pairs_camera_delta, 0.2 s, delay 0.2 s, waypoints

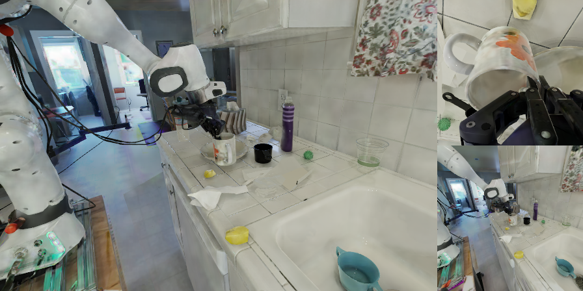R -6 -27 809, 31 77 56, -70 -22 68, 8. Camera 614, -7 -93 -37

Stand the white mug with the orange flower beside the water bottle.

position x=-5 y=-3 z=+9 rotation rx=-0.2 ry=+0.2 rz=+0.1 grip=-8
